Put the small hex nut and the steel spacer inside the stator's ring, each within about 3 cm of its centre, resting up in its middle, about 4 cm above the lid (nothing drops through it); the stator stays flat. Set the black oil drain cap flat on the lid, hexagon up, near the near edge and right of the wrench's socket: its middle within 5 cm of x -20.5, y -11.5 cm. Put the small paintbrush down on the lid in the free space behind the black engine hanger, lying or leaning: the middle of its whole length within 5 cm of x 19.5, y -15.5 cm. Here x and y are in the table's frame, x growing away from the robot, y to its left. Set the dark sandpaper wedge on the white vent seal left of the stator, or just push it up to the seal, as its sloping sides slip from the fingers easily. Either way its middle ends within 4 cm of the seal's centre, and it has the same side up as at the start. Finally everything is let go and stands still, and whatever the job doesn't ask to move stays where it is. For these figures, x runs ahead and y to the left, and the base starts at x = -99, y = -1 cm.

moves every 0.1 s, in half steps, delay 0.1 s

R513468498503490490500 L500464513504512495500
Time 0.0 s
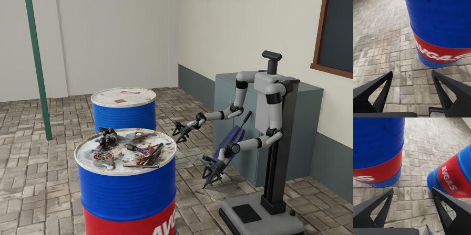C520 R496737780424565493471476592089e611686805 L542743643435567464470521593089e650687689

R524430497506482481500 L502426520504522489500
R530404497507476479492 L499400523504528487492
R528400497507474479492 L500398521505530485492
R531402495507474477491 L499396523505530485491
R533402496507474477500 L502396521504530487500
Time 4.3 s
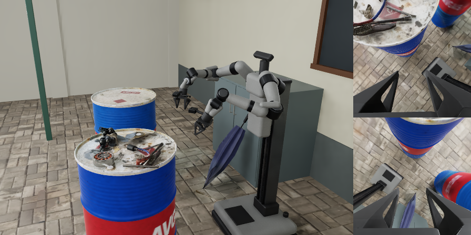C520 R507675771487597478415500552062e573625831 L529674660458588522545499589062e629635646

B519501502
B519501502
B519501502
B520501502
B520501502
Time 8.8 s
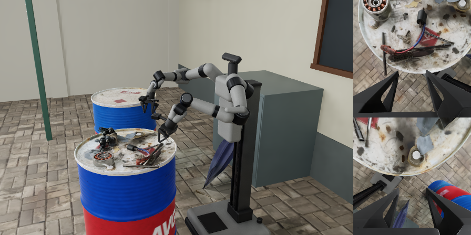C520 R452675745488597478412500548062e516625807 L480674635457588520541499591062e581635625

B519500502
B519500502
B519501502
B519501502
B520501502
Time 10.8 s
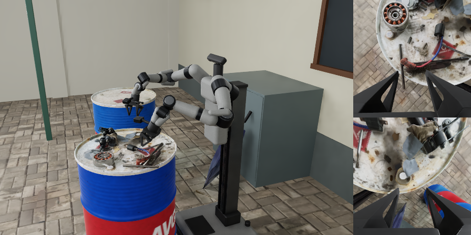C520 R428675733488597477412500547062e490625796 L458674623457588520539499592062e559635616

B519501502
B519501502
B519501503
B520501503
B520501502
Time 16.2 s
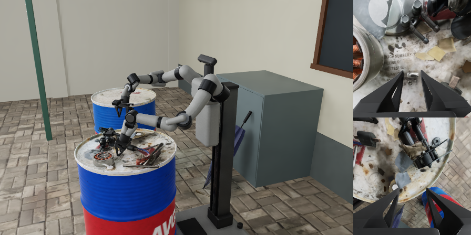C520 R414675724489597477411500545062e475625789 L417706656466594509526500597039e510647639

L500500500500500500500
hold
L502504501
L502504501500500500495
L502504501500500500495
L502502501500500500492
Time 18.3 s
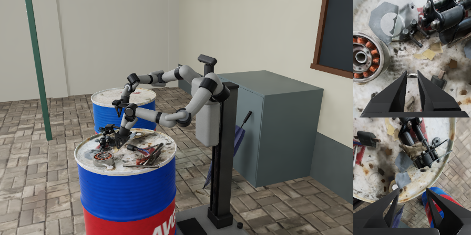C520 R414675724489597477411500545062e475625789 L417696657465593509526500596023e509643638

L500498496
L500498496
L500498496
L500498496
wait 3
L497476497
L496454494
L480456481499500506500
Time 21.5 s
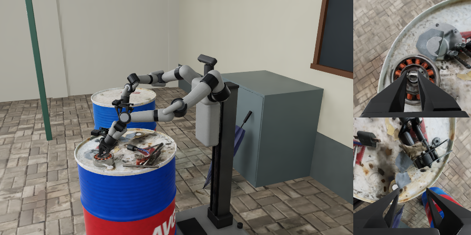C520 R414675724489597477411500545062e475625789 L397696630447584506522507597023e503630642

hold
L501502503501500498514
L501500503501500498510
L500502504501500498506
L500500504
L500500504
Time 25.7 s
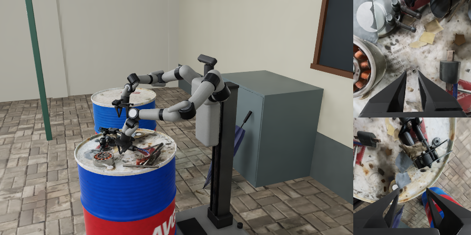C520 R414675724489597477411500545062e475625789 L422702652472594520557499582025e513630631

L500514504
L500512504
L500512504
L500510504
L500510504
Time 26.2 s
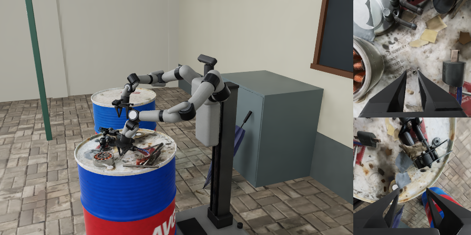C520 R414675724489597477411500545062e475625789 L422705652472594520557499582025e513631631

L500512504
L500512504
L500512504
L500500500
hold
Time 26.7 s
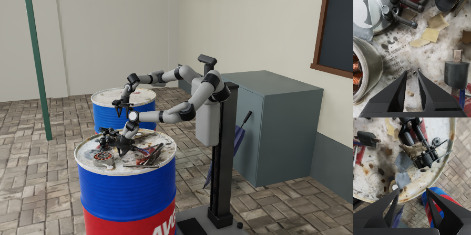C520 R414675724489597477411500545062e475625789 L422706652472594520557499582025e513631631

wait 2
L499500502500500500495
L499500502500500500495
L500500500500500500492
L500500500500500500492
L500500500500500500492
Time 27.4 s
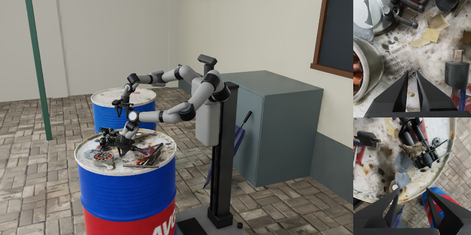C520 R414675724489597477411500545062e475625789 L422706652472594520557499582016e513631631

L500500500500500500494
L500500500500500500495
L500500500500500500495
L500500500500500500495
L500500500500500500495
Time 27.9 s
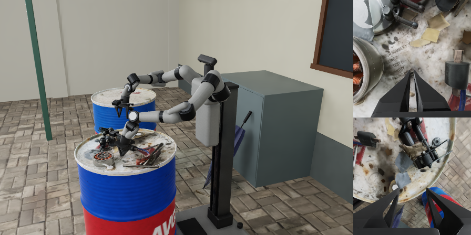C520 R414675724489597477411500545062e475625789 L422706652472594520557499582008e513631631

L500486500500500500506
L500472500
L501448503
L501430503
L498450499
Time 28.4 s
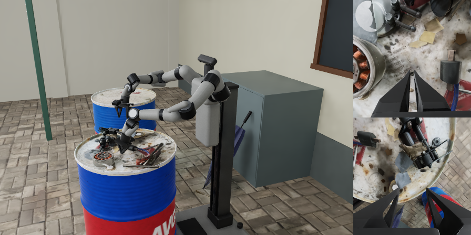C520 R414675724489597477411500545062e475625789 L422701652472594520557500582008e513629631

L498476499
L502494501
hold
L503498503
L503498503
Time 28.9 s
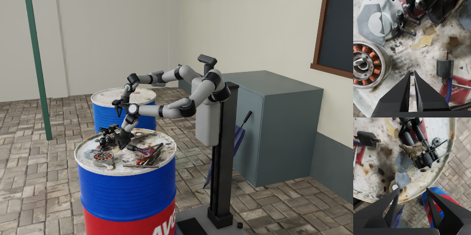C520 R414675724489597477411500545062e475625789 L421696652472594519558501582008e513626630

hold
hold
hold
hold
L498478499
L495456496
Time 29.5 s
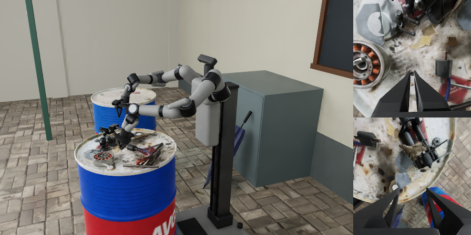C520 R414675724489597477411500545062e475625789 L422696652472594520557499582008e514626630

L482456481499498506500
L468464467498498510500
L456490446500498511500
L443502430499498513500
L443504434500498515500
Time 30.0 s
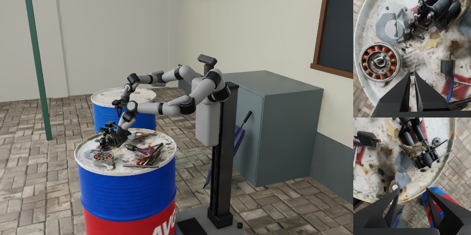C520 R414675724489597477411500545062e475625789 L416690644468592521555501583008e513623630

L447504451501500513500
L455508459502500512500
L461512464501500509500
L476522481499500506500
L485530496
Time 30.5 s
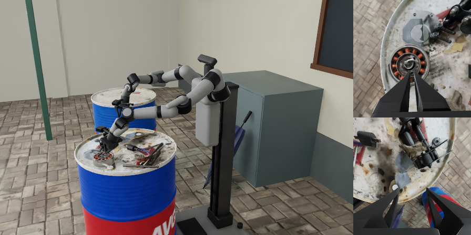C520 R414675724489597477411500545062e475625789 L405692630458588521553505585008e508624635

L491528505
L495520502
L495508502
L496502500
hold
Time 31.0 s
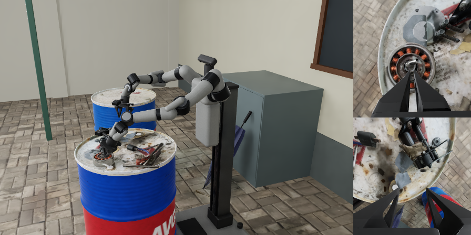C520 R414675724489597477411500545062e475625789 L404696630458588521553505585008e506626637

hold
hold
hold
L499502502500500500514
L499502502500500500509
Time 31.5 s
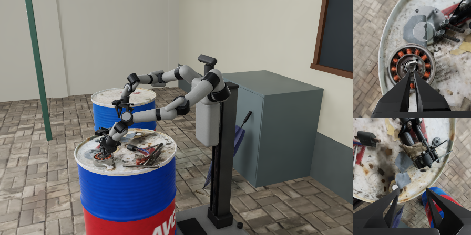C520 R414675724489597477411500545062e475625789 L403696630457588521553506584010e506626637

L501502503500500500506
L501502503
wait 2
L506478502498502499500
L510454502499504497500
L530456500494510489500
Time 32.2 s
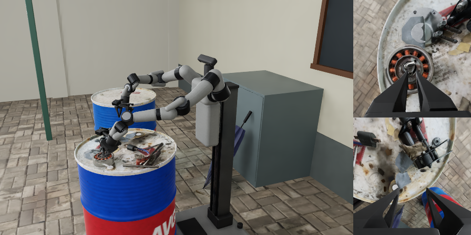C520 R414675724489597477411500545062e475625789 L404695632458588522555505584018e507625637

L546466494487514484500
L563486501485518478505
L574496501485520474505
L574498499485522474506
L569494497484522476500
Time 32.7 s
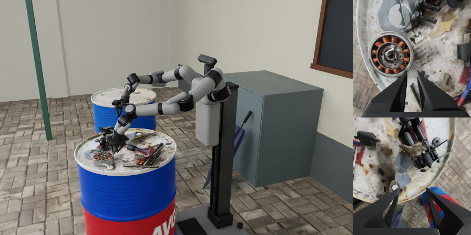C520 R414675724489597477411500545062e475625789 L418693635478596518568502573022e512619632

L550506495487516484500
L534518493489510489500
L519526491493504495500
L508524492
L501514494
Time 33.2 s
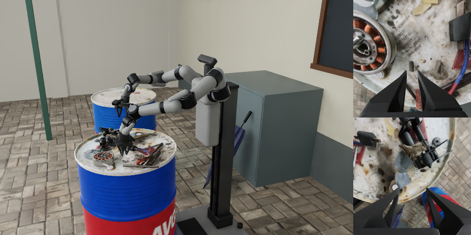C520 R414675724489597477411500545062e475625789 L428697635492599513576498565025e514616631

L499504493
L495494491
L495494491
L494494493
L496494494
L495494496
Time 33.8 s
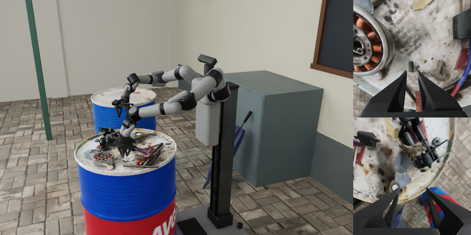C520 R414675724489597477411500545062e475625789 L429699635492599513576498565025e514618631

L499496497
hold
L498504499
L497510503
L498510504
L498510504
L500516504501502498500
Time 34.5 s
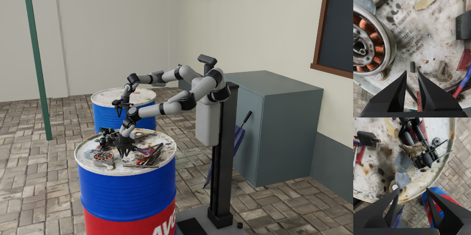C520 R414675724489597477411500545062e475625789 L428700634491599512576499565025e513618631

L501514503
L502514505
L501516503
L503516503
L503516503
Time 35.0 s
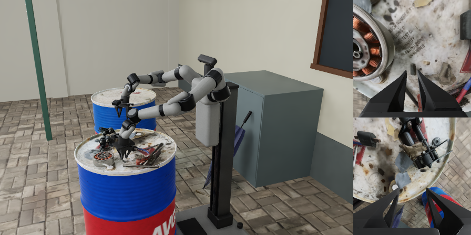C520 R414675724489597477411500545062e475625789 L428702635492599512576499565025e513619632

L501514503
L501512503
L502512501
L500510500
L500512500
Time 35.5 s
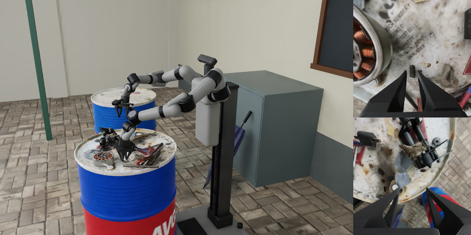C520 R414675724489597477411500545062e475625789 L428705635492599512576499565025e512621632

L499512502
L501512503
L501512503
L500500500
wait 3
L499500502500500500485
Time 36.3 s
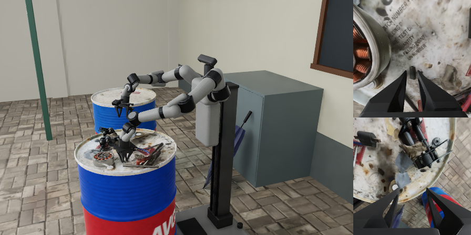C520 R414675724489597477411500545062e475625789 L428706635492599512576499565025e512622632

L499502502500500500485
L500502500500500500491
hold
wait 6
L494502498497506501500
L488502493494514504500
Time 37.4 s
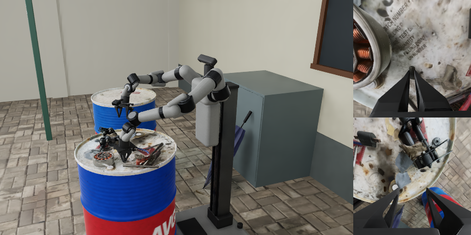C520 R414675724489597477411500545062e475625789 L428706634492599511577499564011e512622632

L485502489494516504500
L488502486494518504500
L492502483495518502500
L496502479493518501500
L498502473493516501500
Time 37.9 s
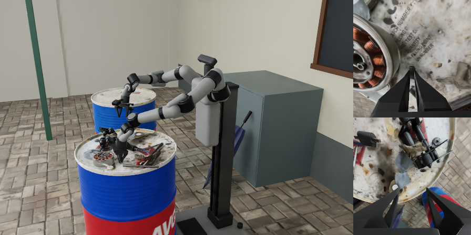C520 R414675724489597477411500545062e475625789 L423706632487599508586507551010e512622633

L501502472492516503500
L504502471492516503500
L505502467492516503500
L506502466494516504500
L505502463493516506500
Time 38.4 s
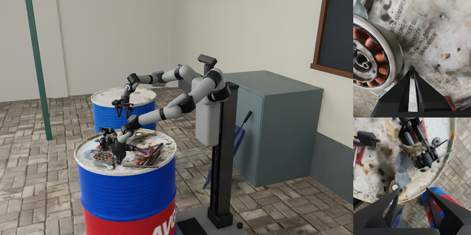C520 R414675724489597477411500545062e475625789 L422706628484599506592513536010e513622632

L505500463493514506500
L504500465494514504500
L502500464494514504500
L497500462494510504500
L495502465
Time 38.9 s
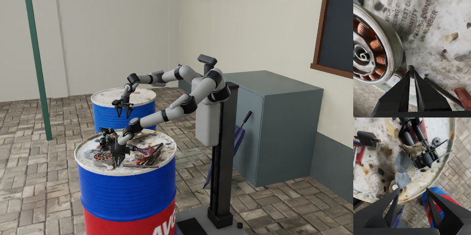C520 R414675724489597477411500545062e475625789 L421706621480598504596519522010e514622630

L491502475
L492500494
L492496499
L492490499
L492482499
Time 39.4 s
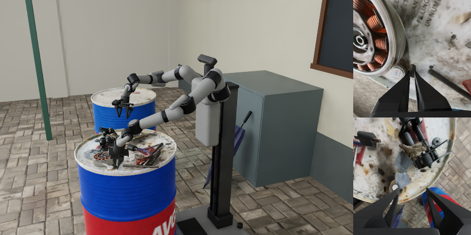C520 R414675724489597477411500545062e475625789 L421706616480598503596519521010e513622631

L496448500501498503500
L500416500
L514406497508484501500
L531418489515468500500
L543446486518462499500
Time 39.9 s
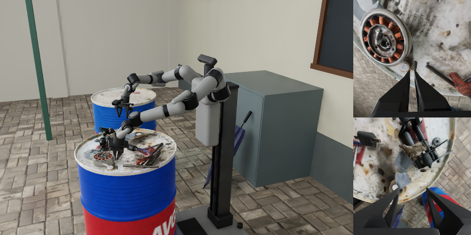C520 R414675724489597477411500545062e475625789 L421693619478597507594519528010e517616628

L544464488519464497500
L540468493520464500500
L537466494520464500500e543486471
L538462492520466500500e544486473
L535462493521464502500
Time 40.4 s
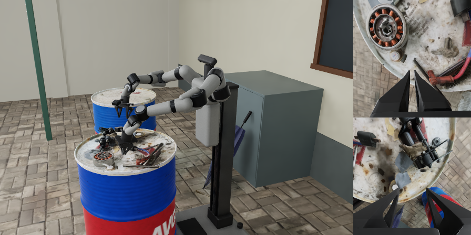C520 R414675724489597477411500545062e475625789 L431686619477596518581509558010e527611621

L540470493520464500500
L537466494520464500500
L522474494511478500500
L509486495503492499500
L501492498
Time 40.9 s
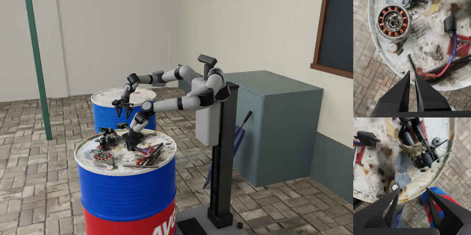C520 R414675724489597477411500545062e475625789 L439681618472593524564499577010e535608617

L499492502
L499492502
L499492502
L499494502
L499496502
L499496502
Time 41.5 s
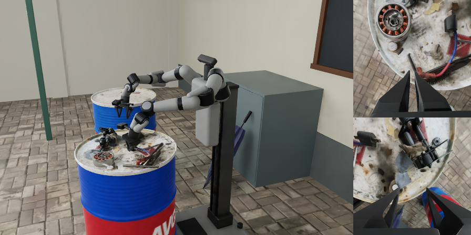C520 R414675724489597477411500545062e475625789 L439681618472593524564499577010e535608617

L499496502
hold
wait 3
R528510475494506499493
R555522452490510498493
R582540431487510494490
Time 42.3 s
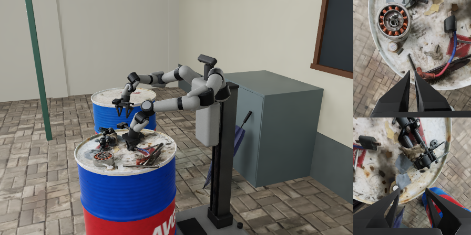C520 R416674722486596475412499548057e475626789 L439680618472593524563499577010e535608617

R586548430486514492494
R583534427484518497491
R589532429486522496494e519322495
R571512441488526503491e525304467
R565506439485528509494e527314437
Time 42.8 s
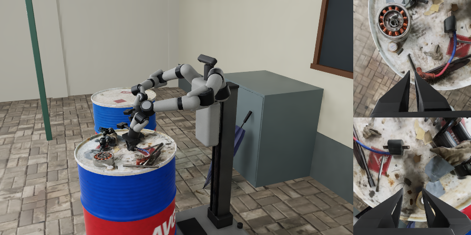C520 R438686704492594465416513553042e476620786 L439680618472593524564499577010e535608617

R577518433486528507491e526338413
R580522425486524507494e522364394
R567516429487522510492e516392387
R560512430489518511495e507426392
R551508437491508507494
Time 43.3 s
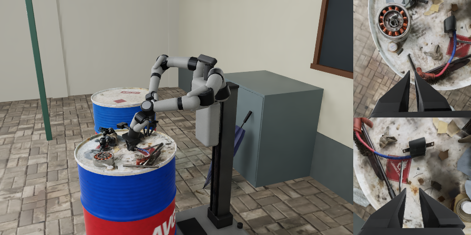C520 R456692689484589457429519567028e478593769 L439680618472593524564499577010e535608617

R544512447492504503500
R533528479
R514526493
R503514499
R499512506
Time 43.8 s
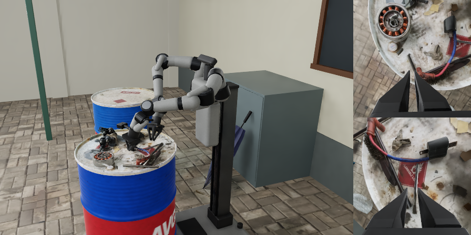C520 R463695679480586453430521568023e478589756 L439680618472593524564499577010e535608617

R500506504
R501506503
R500504504
R500504504
R501504503
hold
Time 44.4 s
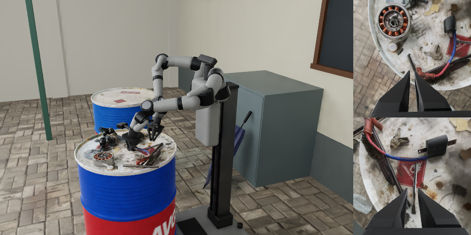C520 R463696680480586454430521569023e477590756 L439680618472593524564499577010e535608617

hold
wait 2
R500506500
R501512498
R503512499
R503512499498498499500
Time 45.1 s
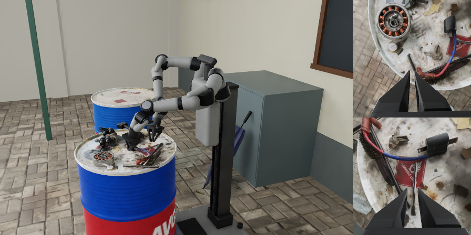C520 R463698680480586454430521569023e477591755 L439680618472593524564499577010e535608617

R503512499
R503512499
R506512496
R502512496
R503512499
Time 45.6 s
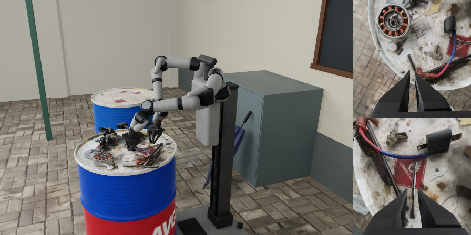C520 R463701680480586454430520568023e476593754 L439680618472593524564499577010e535608617

R503512497
R504512495
R503510497
R503510497
R503508497
